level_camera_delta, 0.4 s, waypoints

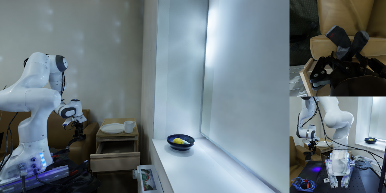R -574 518 1218, -2 98 18, -13 -18 98, 84. Camera 719, 0 13 99, 100 0 0

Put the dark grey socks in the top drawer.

R503518505503499500500
